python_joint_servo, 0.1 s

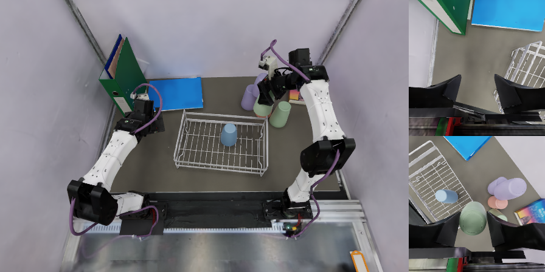R joints 4 101 111 -66 -31 -37, 404 -210 271, 44 55 -71, 77 -64 -2, 67. L joints -14 71 62 -41 -21 -19, 315 282 182, 65 21 -73, 25 -97 -6, 86. Camera -163 8 944, 49 4 -87, 0 -100 -4
right.servo_j([0.063, 1.755, 1.933, -1.152, -0.538, -0.640])
right.gripper.move(0.067)
left.servo_j([-0.240, 1.243, 1.079, -0.724, -0.371, -0.329])
left.gripper.move(0.086)

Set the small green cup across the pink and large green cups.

right.servo_j([0.003, 1.833, 2.063, -1.195, -0.504, -0.614])
right.gripper.move(0.040)
